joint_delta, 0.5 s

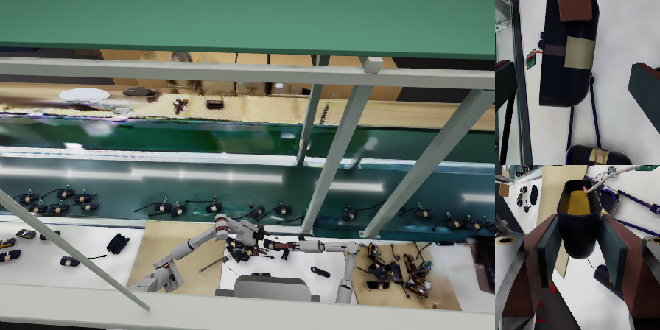R joints 107 -94 -77 -101 60 107 6, 388 -79 147, 14 89 -44, 22 -46 -86, 28. L joints -117 -86 147 -120 -39 90 28, 396 -25 144, 4 -62 -78, -97 18 -19, 78. Camera -102 39 1289, 65 4 -76, 6 -100 0

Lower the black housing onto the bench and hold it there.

R455514501513556440316472 L535518441494444462540500
